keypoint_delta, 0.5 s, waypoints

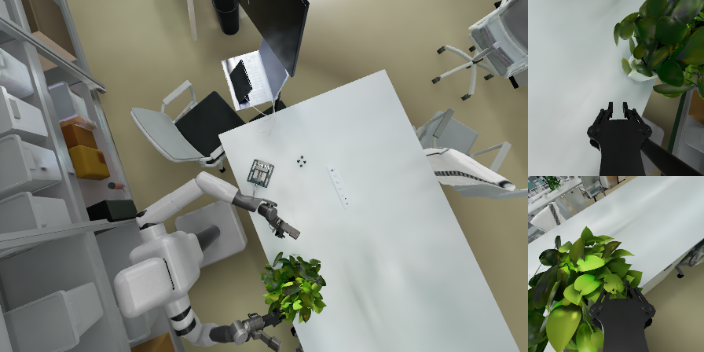R 102 1115 -592, 84 55 -1, -17 24 -95, 24. L 117 1185 -209, 39 75 -53, -59 -24 -77, 24. Camera 1332, 0 100 10, 100 0 0

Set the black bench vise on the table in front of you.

R481475436503497499499499490 L496503572446521510466519504
